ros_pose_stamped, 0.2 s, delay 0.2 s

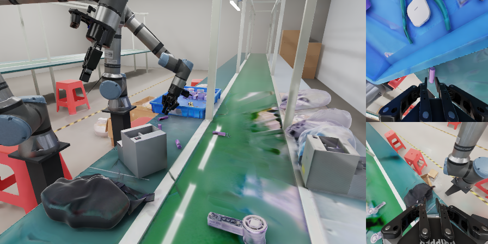R 330 -350 349, -21 -44 -87, -74 65 -15, 31. L 347 251 46, -35 -30 -89, 85 -51 -16, 26. Camera 835 -917 477, -29 89 -36, 95 31 1
right_pose: {position: {x: 0.3305, y: -0.3495, z: 0.3488}, orientation: {x: 0.383, y: -0.888, z: 0.166, w: 0.192}}
right_gripper: {position: 0.0314}
left_pose: {position: {x: 0.3465, y: 0.2508, z: 0.0456}, orientation: {x: 0.838, y: 0.493, z: -0.231, w: 0.042}}
left_gripper: {position: 0.0257}

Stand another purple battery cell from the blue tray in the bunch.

right_pose: {position: {x: 0.3304, y: -0.3495, z: 0.3487}, orientation: {x: 0.383, y: -0.888, z: 0.166, w: 0.193}}
right_gripper: {position: 0.0318}
left_pose: {position: {x: 0.3469, y: 0.2505, z: 0.0212}, orientation: {x: 0.838, y: 0.493, z: -0.230, w: 0.044}}
left_gripper: {position: 0.0260}
